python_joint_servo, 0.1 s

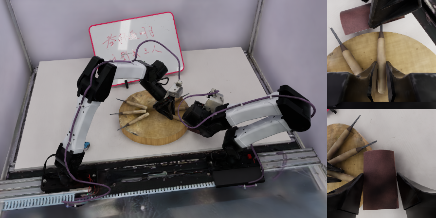R joints 64 47 12 -22 60 75, 190 -206 68, 90 -12 -42, -28 -90 -34, 66. L joints -47 126 96 -45 50 70, 232 -105 64, -45 -64 -62, -82 57 1, 15. Camera -739 62 1041, 72 -10 -69, -13 -99 0
right.servo_j([1.119, 0.815, 0.213, -0.381, 1.041, 1.304])
right.gripper.move(0.066)
left.servo_j([-0.824, 2.206, 1.677, -0.789, 0.865, 1.226])
left.gripper.move(0.015)

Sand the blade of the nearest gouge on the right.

right.servo_j([1.268, 0.890, 0.381, -0.832, 0.886, 1.722])
right.gripper.move(0.046)
left.servo_j([-0.832, 2.240, 1.653, -0.804, 0.813, 1.221])
left.gripper.move(0.000)
